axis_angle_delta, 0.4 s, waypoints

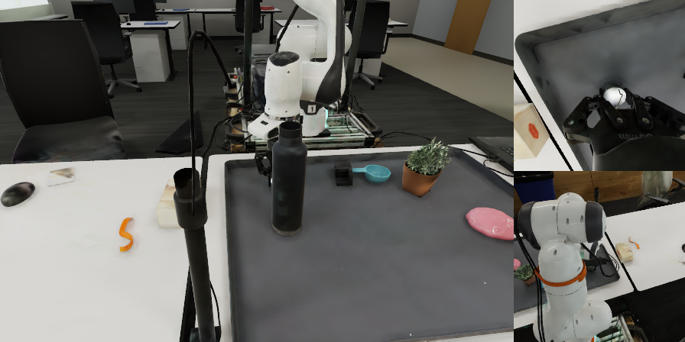R 408 -172 22, -2 1 -100, 19 98 0, 51. Camera 1132 -304 507, -85 8 -52, 9 100 0

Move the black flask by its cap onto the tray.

position: 0.5 -0.4 -0.7; rotation: -0.09 -0.92 -0.37 1.7; gripper: 7.2
